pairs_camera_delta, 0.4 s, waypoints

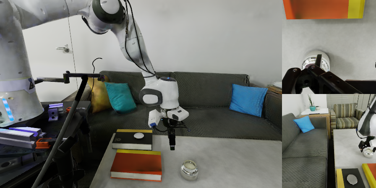R 158 257 795, 10 95 31, 11 -32 94, 89. Camera 617, 0 -95 -32

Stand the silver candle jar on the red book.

position x=+73 y=+19 z=-76 rotation rx=-0.2 ry=-2.2 rz=+0.5
